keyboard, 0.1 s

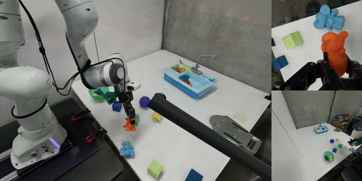R -22 593 482, 21 89 -39, -34 44 83, 31. Camera 752, 0 63 78, 100 0 0

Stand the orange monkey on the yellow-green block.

> d8 s11 i1 e3 l1 x31
